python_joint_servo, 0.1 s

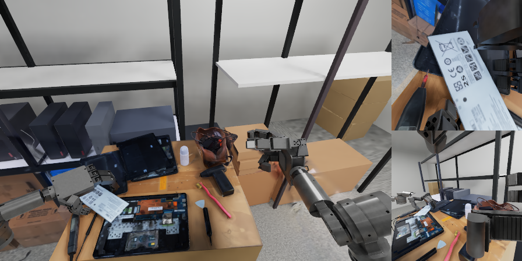R joints -87 95 -142 135 122 78 112, 502 -179 264, 30 95 1, -73 22 64, 124, tips -61 -28 152, -102 -168 146, -78 -190 142, -6 -90 64. L joints -90 -52 -95 79 -124 -59 -74, 484 374 25, -2 -1 -100, 91 -41 -1, 82, tips -58 68 139, -78 164 130, -52 182 130, -11 105 33. Torso joints 257. Base. Camera 54 1 646, 81 -1 -58, -1 -100 0
right.servo_j([-1.527, 1.661, -2.472, 2.351, 2.133, 1.354, 1.949])
right.gripper.move(0.124)
right.move_thumb(-0.061, -0.028, 0.152)
right.move_index(-0.102, -0.168, 0.146)
right.move_middle(-0.078, -0.190, 0.142)
right.move_ring(-0.006, -0.090, 0.064)
left.servo_j([-1.574, -0.907, -1.660, 1.378, -2.157, -1.036, -1.289])
left.gripper.move(0.082)
left.move_thumb(-0.058, 0.068, 0.139)
left.move_index(-0.078, 0.164, 0.130)
left.move_middle(-0.052, 0.182, 0.130)
left.move_ring(-0.011, 0.105, 0.033)
torso.move(0.257)
base.move(0.000, 0.000, 0.000)

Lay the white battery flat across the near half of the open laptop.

right.move_thumb(-0.060, -0.028, 0.152)
right.move_index(-0.102, -0.169, 0.146)
right.move_middle(-0.079, -0.190, 0.142)
left.gripper.move(0.081)
left.move_thumb(-0.057, 0.067, 0.139)
left.move_index(-0.078, 0.163, 0.130)
left.move_ring(-0.011, 0.105, 0.032)
